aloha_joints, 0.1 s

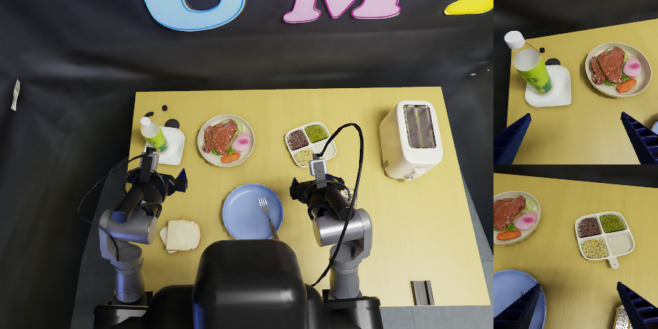R joints -10 -10 -3 -142 -14 97 -88, 401 -212 215, 72 12 -69, 16 -99 0, 85. L joints -10 13 7 -137 18 87 91, 439 213 231, 78 -15 -61, -20 -98 -1, 103. Camera 62 -29 1247, 35 0 -94, -3 -100 -1
[-0.179, 0.225, 0.116, -2.390, 0.312, 1.510, 1.581, 1.00, -0.176, -0.176, -0.060, -2.479, -0.253, 1.692, -1.544, 0.82]

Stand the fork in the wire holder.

[-0.206, 0.313, 0.114, -2.374, 0.382, 1.546, 1.564, 1.00, -0.166, -0.226, 0.038, -2.535, -0.238, 1.798, -1.474, 0.64]
